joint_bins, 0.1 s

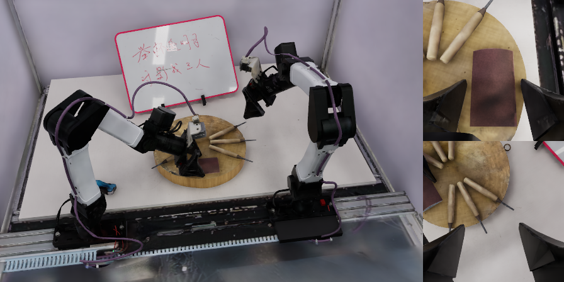R joints 2 75 60 -42 -41 -45, 299 -200 177, 38 67 -64, 87 -50 -1, 84. L joints -48 91 36 18 36 24, 182 -27 64, -1 -87 -49, -100 1 1, 80. Camera -739 62 1041, 72 -10 -69, -13 -99 0

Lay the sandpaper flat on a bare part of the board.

128 128 128 128 128 128 255 128 123 132 117 130 129 255
